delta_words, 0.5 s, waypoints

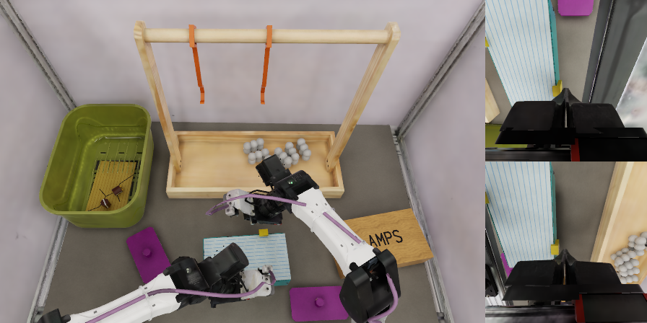R 56 910 340, -48 88 -2, -9 -2 100, 0. L -23 920 154, 47 88 3, 7 0 -100, 0. Camera 1050, 1 86 50, 100 -1 0

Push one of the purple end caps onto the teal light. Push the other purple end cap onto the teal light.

R right 4 down 4 away 2 tipnear 1 cw 1 tipright 1 L left 5 up 7 near 3 ccw 1
